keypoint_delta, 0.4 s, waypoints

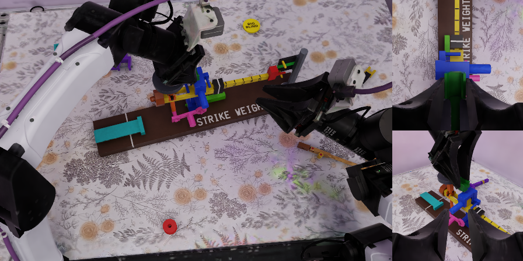R 119 548 322, -85 -17 49, 50 0 87, 26. L -15 604 411, 70 68 20, 27 0 -96, 24. Camera 813, -1 91 42, 100 1 0

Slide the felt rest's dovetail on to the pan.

R500500500498500496502500504 L489490494496498527509497480
